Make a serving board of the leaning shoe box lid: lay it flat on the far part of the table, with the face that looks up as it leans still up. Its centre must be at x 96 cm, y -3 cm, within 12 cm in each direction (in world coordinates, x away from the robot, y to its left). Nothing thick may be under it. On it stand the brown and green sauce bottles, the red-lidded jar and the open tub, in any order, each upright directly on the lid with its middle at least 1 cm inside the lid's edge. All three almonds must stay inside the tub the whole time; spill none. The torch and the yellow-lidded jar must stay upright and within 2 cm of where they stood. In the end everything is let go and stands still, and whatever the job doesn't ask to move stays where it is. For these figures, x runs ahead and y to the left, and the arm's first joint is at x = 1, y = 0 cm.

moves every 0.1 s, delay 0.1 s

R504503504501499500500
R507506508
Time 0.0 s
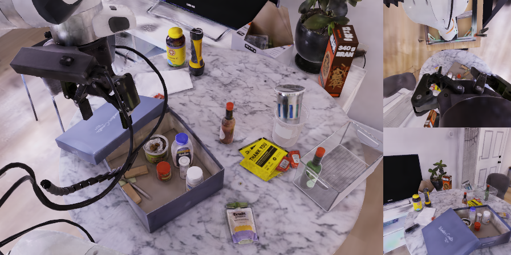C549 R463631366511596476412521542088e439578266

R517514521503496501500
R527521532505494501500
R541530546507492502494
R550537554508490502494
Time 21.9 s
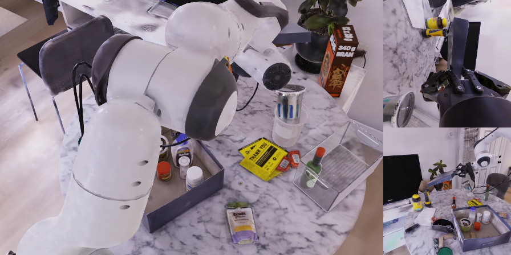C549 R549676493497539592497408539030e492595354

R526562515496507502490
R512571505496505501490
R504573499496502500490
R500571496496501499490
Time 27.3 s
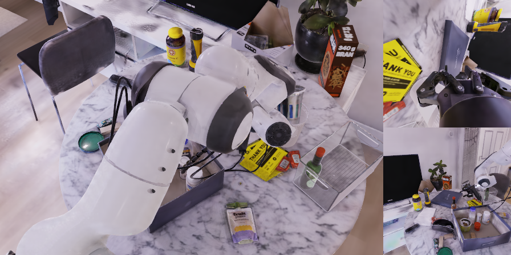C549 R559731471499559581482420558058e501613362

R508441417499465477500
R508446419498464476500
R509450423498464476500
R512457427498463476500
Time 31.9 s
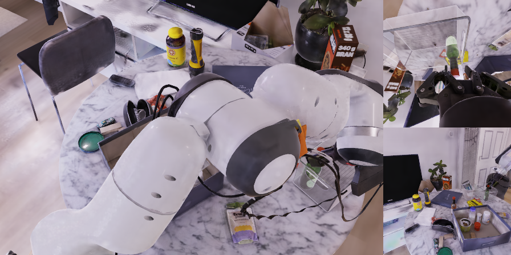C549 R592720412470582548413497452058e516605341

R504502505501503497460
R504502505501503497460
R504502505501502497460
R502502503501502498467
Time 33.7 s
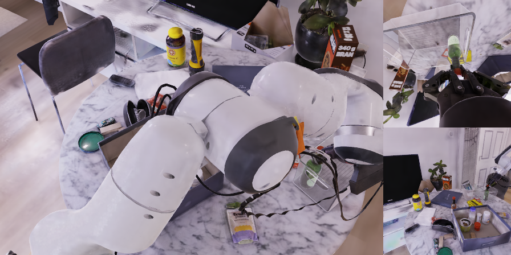C549 R593720414474582550411500454026e515604342

R499495498
R499495498
R498495499
R498495500
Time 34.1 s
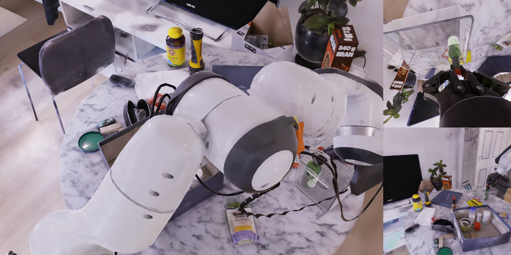C549 R594720413474583550411500454026e515604342

R498495501
R499495502
R499496502
R499497502
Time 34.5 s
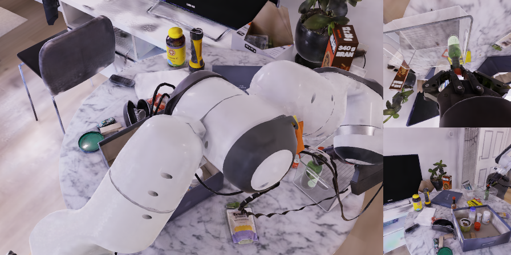C549 R593719413475583550411501454026e515603342

R498499501
hold
hold
hold
hold
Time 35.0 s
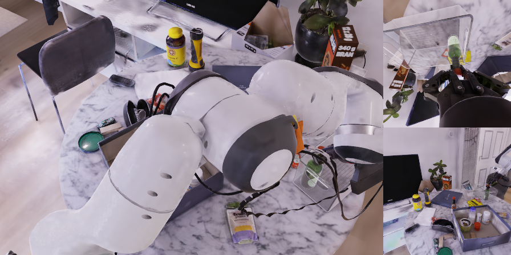C549 R593718413474583550411501454026e514603342

hold
hold
hold
hold
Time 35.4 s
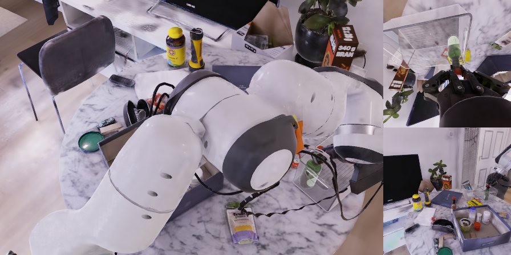C549 R593718413474583550411500454026e514603342

hold
R502494500
R502489500
R503472500
R505458499
R506437498
R508422497
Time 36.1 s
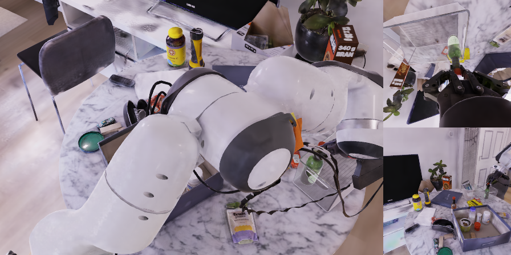C549 R593712413473583550411499454026e513600340

R509415497
R508413497
R502427503500502500490
R496442509500504500490
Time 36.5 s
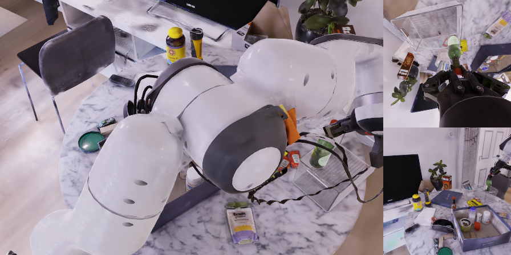C549 R594690413474582550411500454026e508593336

R482463522499507500490
R470479533499510500490
R453492547499514499490
R443499556499518498490
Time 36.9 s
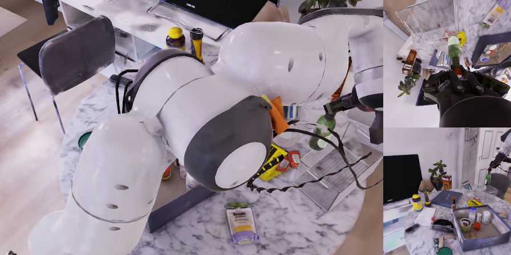C549 R590673419476582551408498460026e501586334

R437502562500521498490
R436502563501523498490
R441505564502523498490
R448507565502524499490
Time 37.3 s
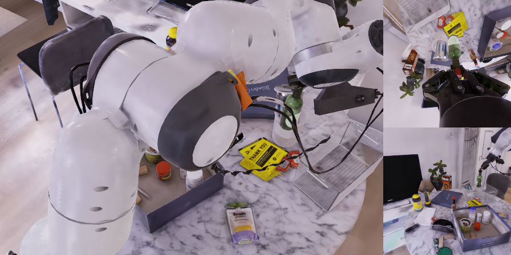C549 R571673439486584553403499477026e490581336

R457512568502524499490
R466515572502524499490
R476521577501522498490
R485527582500522498490
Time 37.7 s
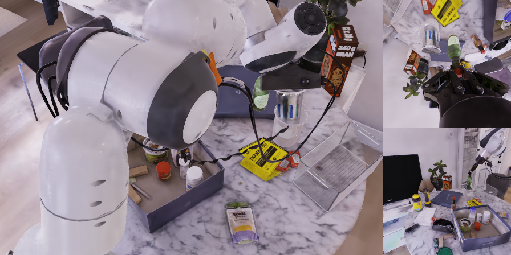C549 R554675460498583555400498499026e483581342

R496532590501521497490
R504535595501520497490
R511538599501519496490
R514539601502518495490
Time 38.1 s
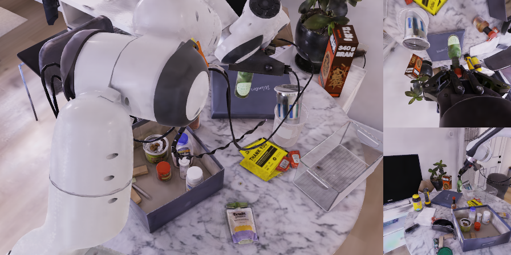C549 R546683481507584553402496519026e481591355

R514541596502516494490
R512543590502513495490
R509550571502509495490
R508555555502505495490
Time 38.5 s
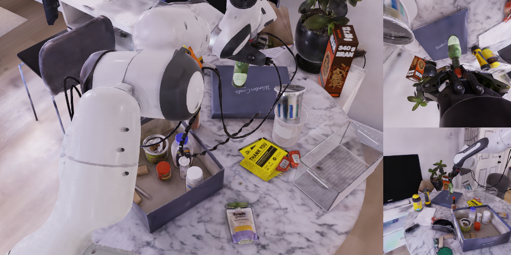C549 R547692501516584551406497535026e480609370

R507553538501502495490
R505548526501500496490
R504535519501499496490
R504524515502499497490
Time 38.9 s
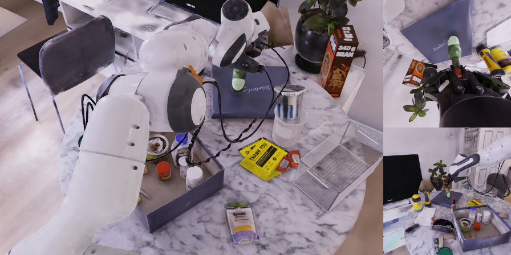C549 R548709512520584550408498540026e482628378

R504513513502499497490
R504506512502499497490
R503503511502499497490
R502503509502499497490
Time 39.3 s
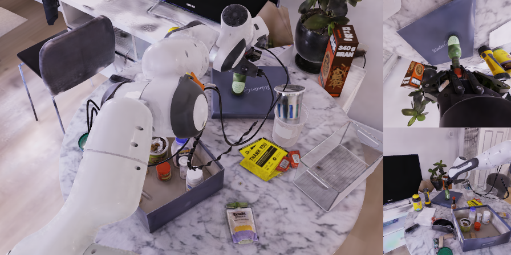C549 R549712513520584550408498540026e483633379

R501505508501499497490
R501506508501499497490
R501505507501499497490
R501503506
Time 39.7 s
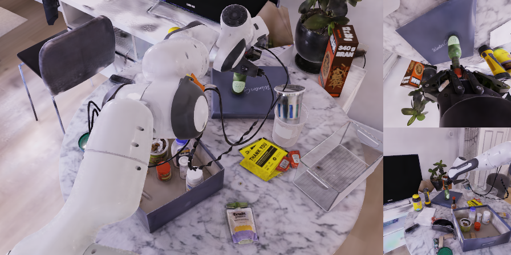C549 R549713514521584551408498540026e483635379

R500503503
R500503501
R500503500
R500503499
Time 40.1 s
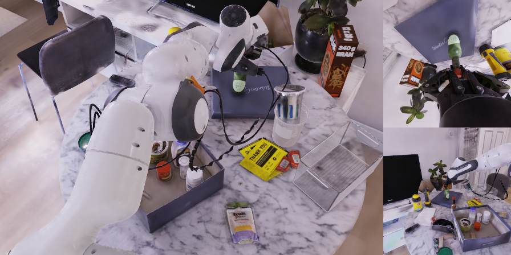C549 R549713515522583552408500539026e483637379

R500503498
R500503498
R500503498
R500503498
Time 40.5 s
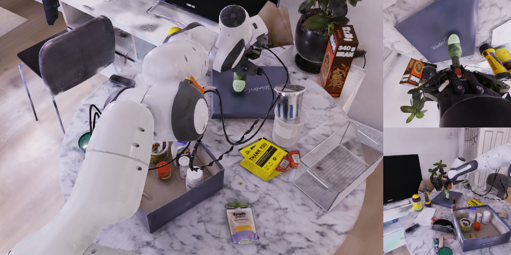C549 R549712516522583552408500539026e483637379

R499503497
R499503497
R499503497499500500525
R499503497499500500525
R499503497499500500525
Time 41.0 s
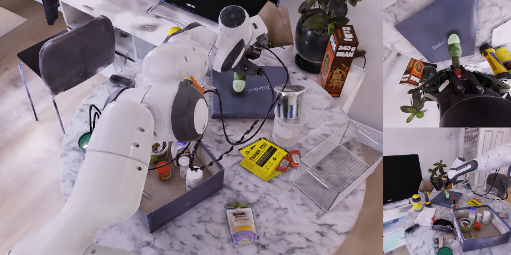C549 R549713516522583552408500539030e483638380

R500499499500500500516
R500494501501500500506
R499492502
R499493501
